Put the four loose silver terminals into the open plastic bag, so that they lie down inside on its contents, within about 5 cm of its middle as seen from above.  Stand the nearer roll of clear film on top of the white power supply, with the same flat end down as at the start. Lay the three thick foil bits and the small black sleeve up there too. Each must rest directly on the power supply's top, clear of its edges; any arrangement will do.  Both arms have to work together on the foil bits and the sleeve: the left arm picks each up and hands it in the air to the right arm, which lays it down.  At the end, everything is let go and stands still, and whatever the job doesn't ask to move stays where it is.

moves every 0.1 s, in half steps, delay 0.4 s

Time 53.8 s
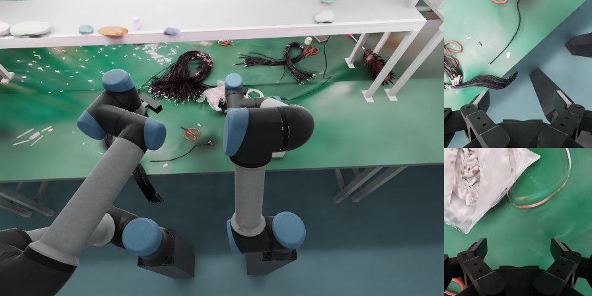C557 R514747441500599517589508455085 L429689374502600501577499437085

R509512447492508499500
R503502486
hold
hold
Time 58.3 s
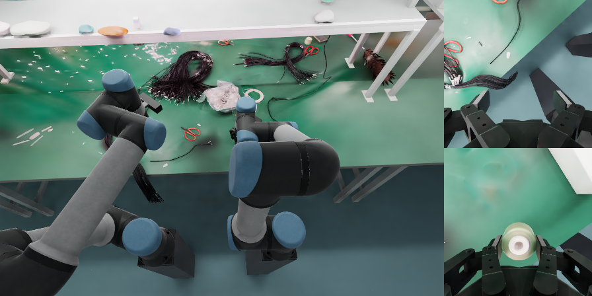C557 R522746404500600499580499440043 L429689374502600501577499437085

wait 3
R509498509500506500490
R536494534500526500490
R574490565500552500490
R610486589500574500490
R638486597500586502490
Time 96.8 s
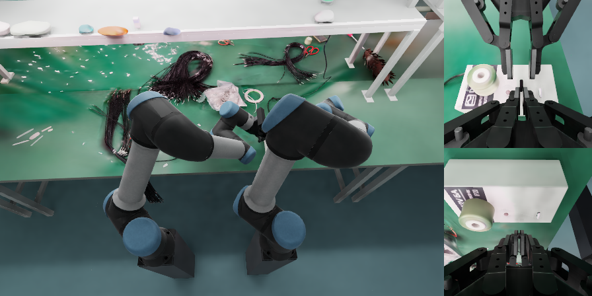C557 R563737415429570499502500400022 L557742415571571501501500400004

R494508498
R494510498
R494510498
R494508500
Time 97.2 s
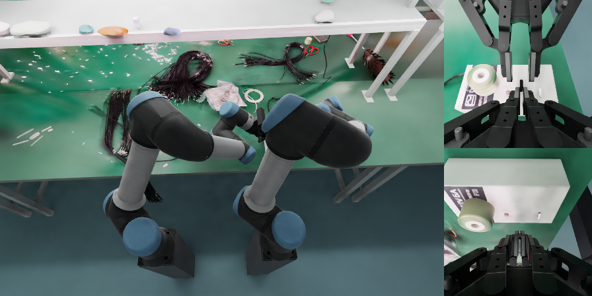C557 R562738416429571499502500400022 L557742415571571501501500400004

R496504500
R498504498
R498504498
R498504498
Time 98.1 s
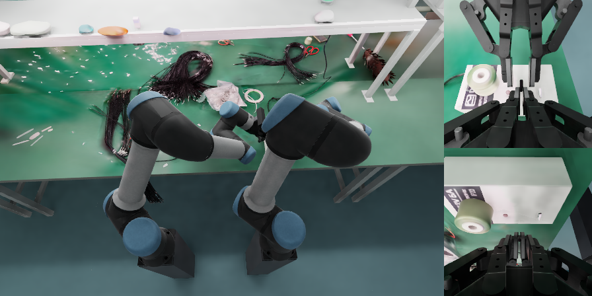C557 R561739415429570499502500400022 L557742415571571501501500400004

R500500500500500500478
R500500500500502500481
hold
hold
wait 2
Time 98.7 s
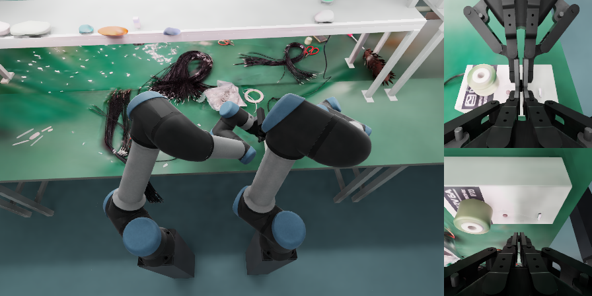C557 R561739415429570499502500400004 L557742415571571501501500400004

hold
L500498500500500500517
L500498500500500500517
L500498500500500500517
L500498500500500498507
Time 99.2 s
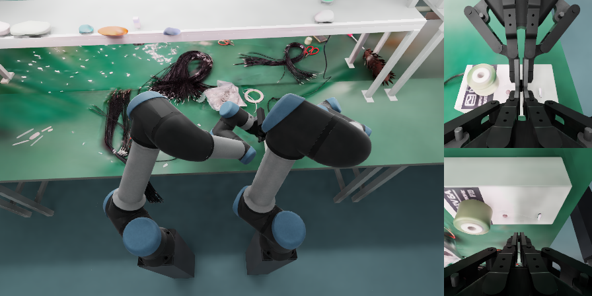C557 R561739415429570499501500400004 L557742415571571501501500400004

L492492499
L486490499
L480488501
L482490501
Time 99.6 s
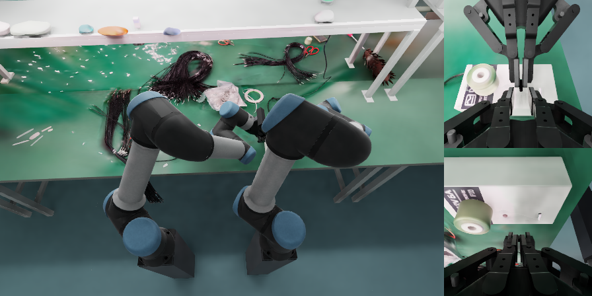C557 R561739415429570499501500400004 L557742415571571501501500400021

L486492501
R502506500 L490494501
R502512500 L492496501
R500514500 L492496501
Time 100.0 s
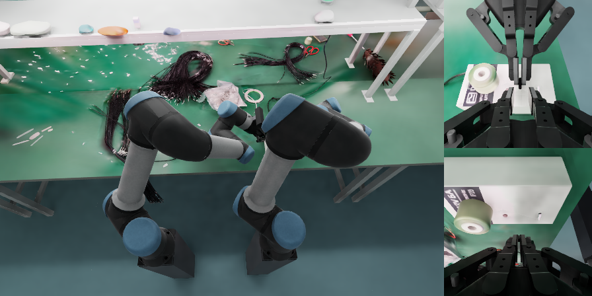C557 R561739415429570499501500400004 L554740415571570501501500400021

R500514500 L494498502
R500514500 L494496502
R500514500 L494496502
R498512498 L494496502
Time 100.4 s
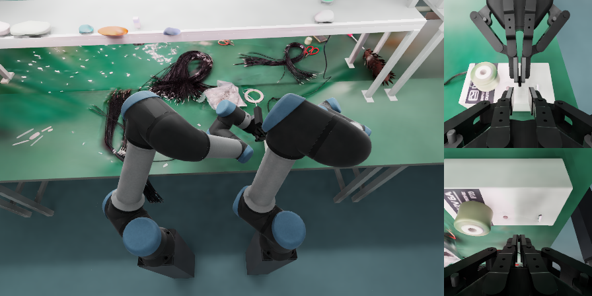C557 R561740416429570500501500400004 L553740415571570501501500400021

R498512498 L494498502
R498512498 L494498502
R500510500 L494498502
R500508500 L496498502
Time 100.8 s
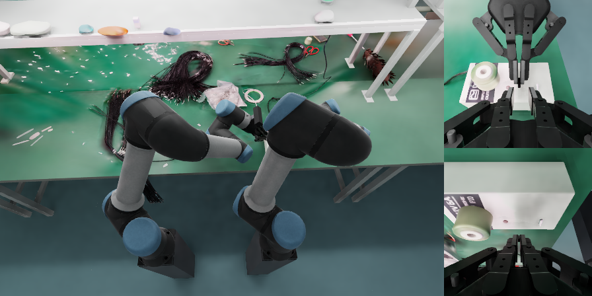C557 R561742416429570500501500400004 L553739415571570501501500400021

R500508500
R500510500 L498498502
R500510500 L498498500
R500510498 L496498500
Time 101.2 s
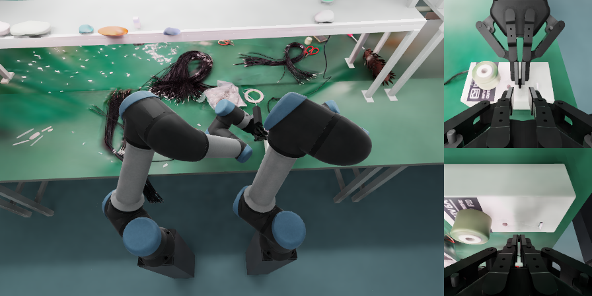C557 R561743415429570500501500400004 L552739415571570501501500400021

R498508498
R498510498
R500510500 L500498500
R500510500 L498498500
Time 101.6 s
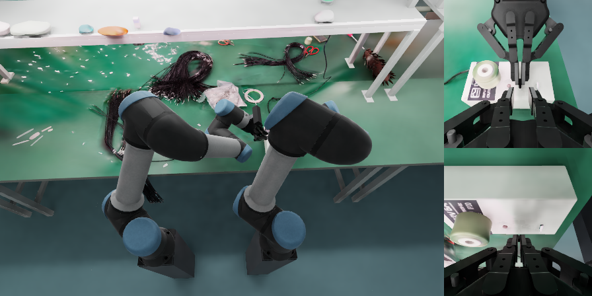C557 R561744416429570500501500400004 L552739415571570501501500400021

R500508500
R500506500
R498504500
R498504500
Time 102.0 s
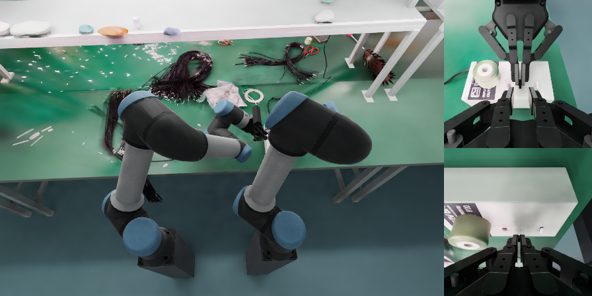C557 R561745415429570500501500400004 L552738415571570501501500400021

hold
hold
hold
hold
R500500500500498500518
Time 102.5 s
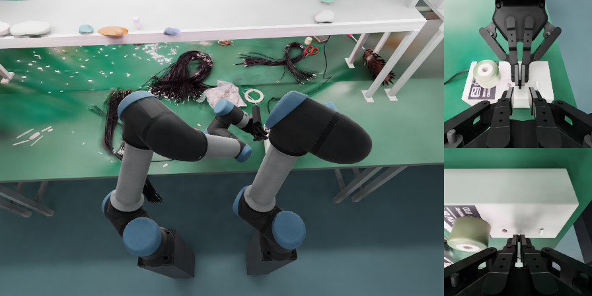C557 R561746416429570500501500400004 L551738415571570501501500400021

R500500500500498500518
R500500500500500500517
hold
R500488500
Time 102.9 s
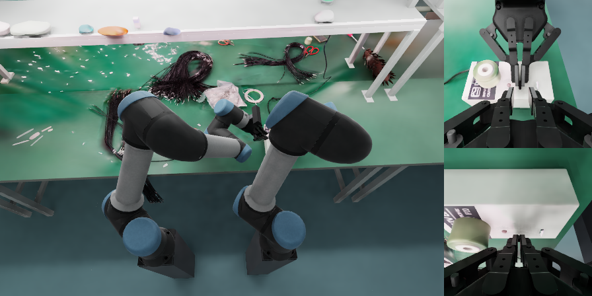C557 R561746415429570499501500400004 L551738415571570501501500400021

R502478500
R510478493
R521484487
R527488484
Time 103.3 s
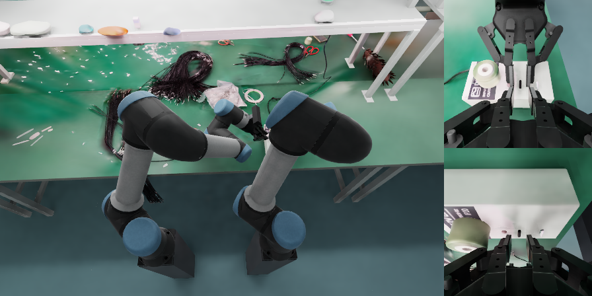C557 R561746415429570499501500400022 L551738415571570501501500400021

R527488484
R521490489
R519490489
R519492491
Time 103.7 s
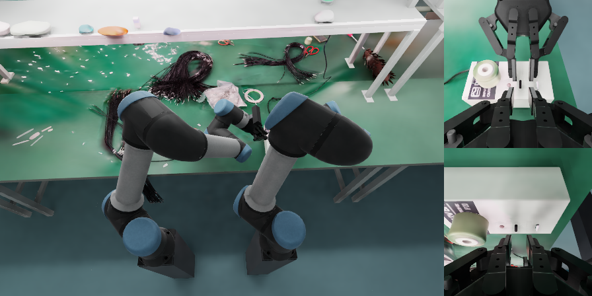C557 R563743413429570499501500400022 L551738415571570501501500400021

R521490489
R519492489
R517490491
R516492493
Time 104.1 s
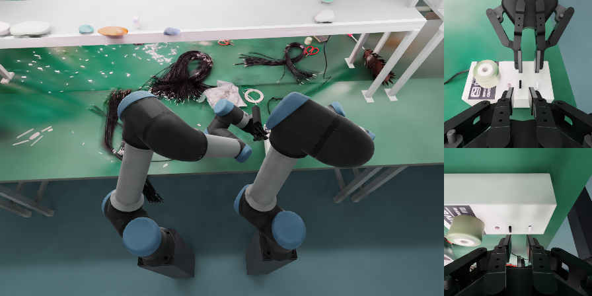C557 R566742411429570499501500400022 L551738415571570501501500400021

R514492493
R512494493
R510494497
R510486495
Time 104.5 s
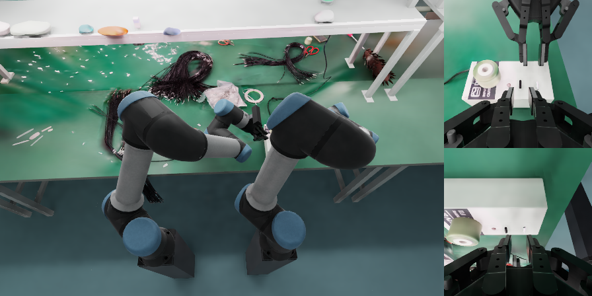C557 R569741409429570499501500400022 L551738415571570501501500400021

R512476493
R517468491
R512478497
R508488499
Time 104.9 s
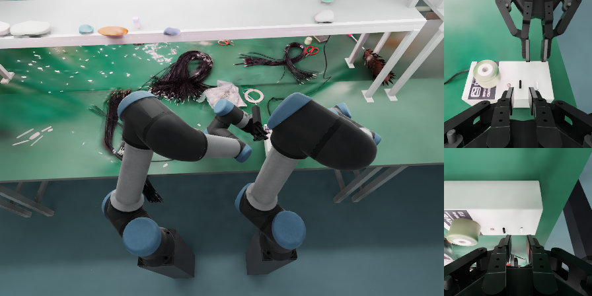C557 R570740409429570499501500400022 L551738415571570501501500400021

R504496500
R504496500
R502496500
R502496500
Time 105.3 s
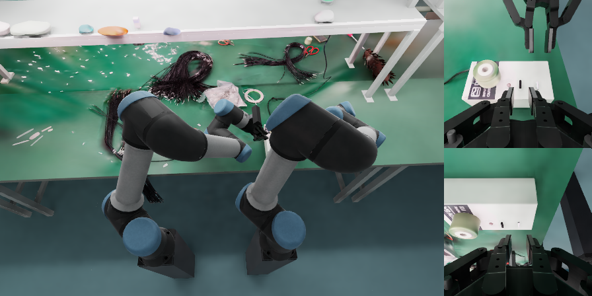C557 R572736407429570499501500400022 L551738415571570501501500400021

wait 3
L485504517498494504500
L440516562491476511500
L370534622481452521500
L293550669472428530500
L219560686465410538500
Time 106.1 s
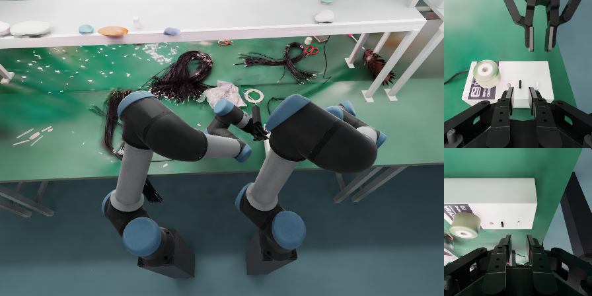C557 R572736407429570499501500400022 L551739415571571501502500400021

L302542619476438527500
L263542605474432526500
L205546591468420530500
L238540579472428526500
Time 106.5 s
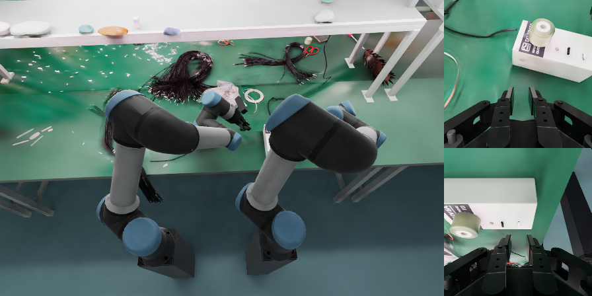C557 R572736407429570499501500400022 L525745437558581512534490406021

L233534543472430526500
L207532513470424528500
L241526509474434524500
L271520483477442521500
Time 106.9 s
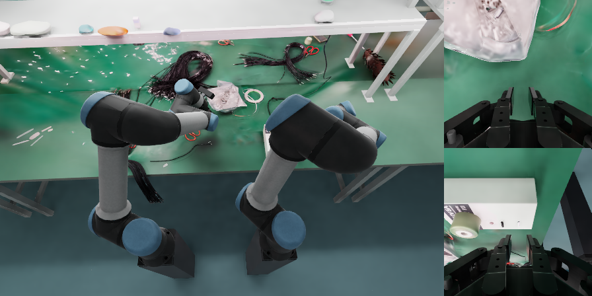C557 R572736407429570499501500400022 L469753458530594518580485442021

L282514466477446519500
L249514452472436522500
L346508462483460515500
L433504482493482508500
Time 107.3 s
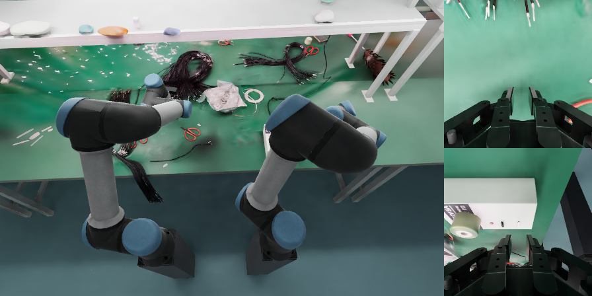C557 R572736407429570499501500400022 L429757459512599511597491476021

L484504497
hold
hold
hold
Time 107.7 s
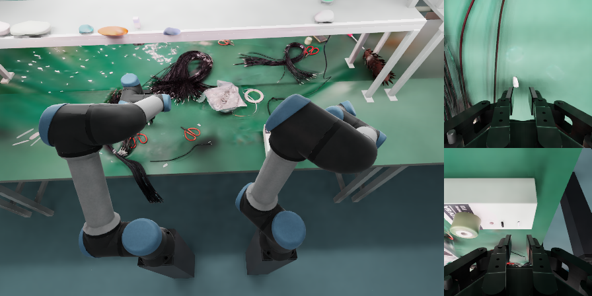C557 R572736407429570499501500400022 L396758452500600500600500505021

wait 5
L500504502500496500500
L502508502500492500500
L502510500500488500500
L502508500500490500500
L500508498500490500500
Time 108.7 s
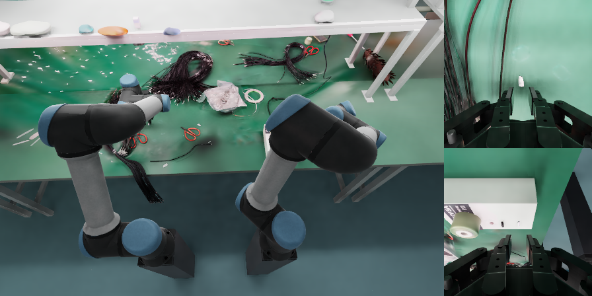C557 R572736407429570499501500400022 L395759452499600500600501507021

L500510498498492500500
L500508498498494500500
L500508498
L500506498
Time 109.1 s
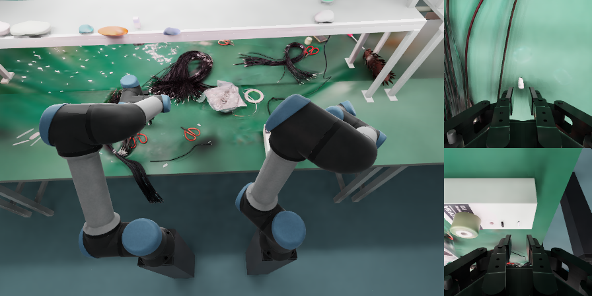C557 R572736407429570499501500400022 L395760452499600501599501513021

L500508498
L500508498
L500508498
L500508498
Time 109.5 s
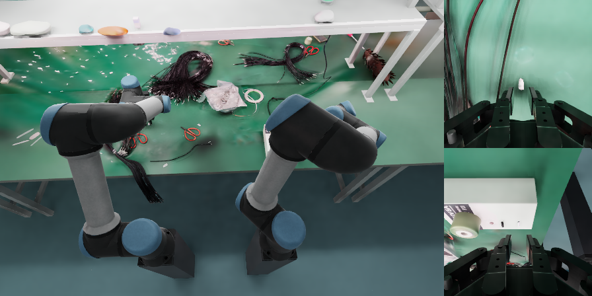C557 R572736407429570499501500400022 L395761452499600500599501516021

L500508498
L500508496
L500508496
L500508496
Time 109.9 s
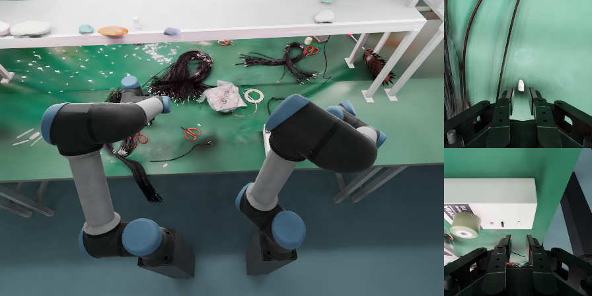C557 R572736407429570499501500400022 L395762452499600500599501516021

L500506498
L500504498
L500504496
hold
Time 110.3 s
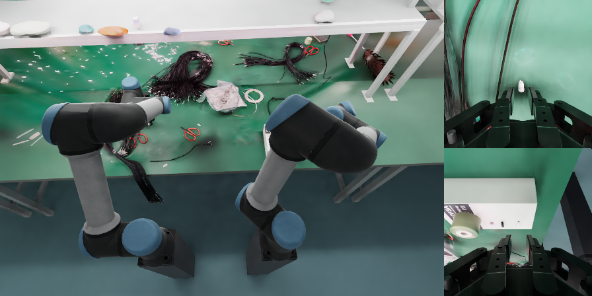C557 R572736407429570499501500400022 L395763452499600500599501516021

hold
hold
hold
L500500500500500500479
L500500500500500500479
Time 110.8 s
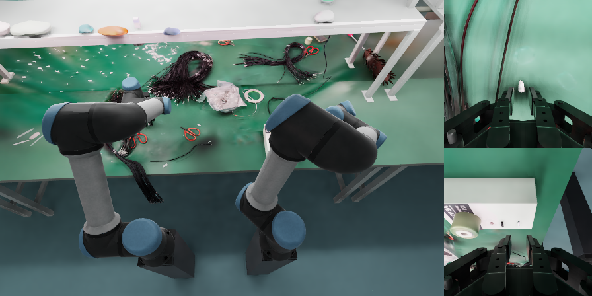C557 R572736407429570499501500400022 L395764452499600500599501516021

L500500500500500500480
L500500500500500500493
L500500500500500500493
L500500500500500500493
L500488500
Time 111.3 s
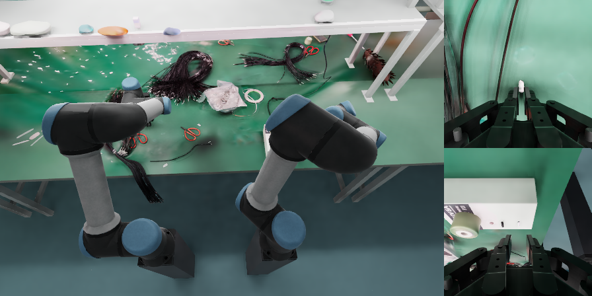C557 R572736407429570499501500400022 L395764452499600500599501516007

L500476500
L500466500
L500462502
L500460504
L500470504
L500482504
L500490504
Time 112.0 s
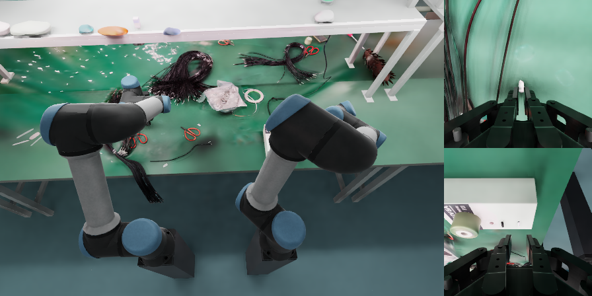C557 R572736407429570499501500400022 L395760451499600499599501516008

L500492504
L500492504
L500494502
L500496502
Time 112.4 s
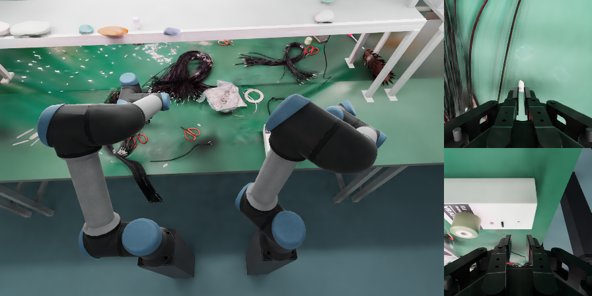C557 R572736407429570499501500400022 L395757452499600499599501516008

hold
hold
hold
hold
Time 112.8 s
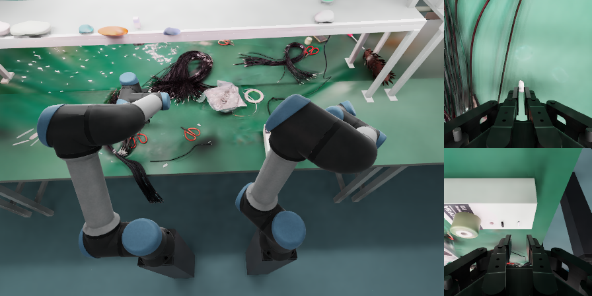C557 R572736407429570499501500400022 L395756452499600500599501516008

L500488500
L500476500
L500466500
L500474500
L500486500
hold
